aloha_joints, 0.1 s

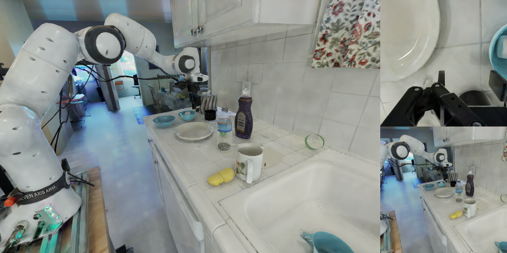R joints 10 39 8 -74 -6 115 32, 722 193 98, 4 0 -100, 22 98 1, 60. Camera 217 -602 376, 46 80 -38, 85 -52 -7
[0.167, 0.679, 0.137, -1.298, -0.107, 2.015, 0.555, 0.69]

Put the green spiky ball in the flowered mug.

[0.109, 0.561, 0.125, -1.491, -0.108, 2.124, 0.497, 0.68]
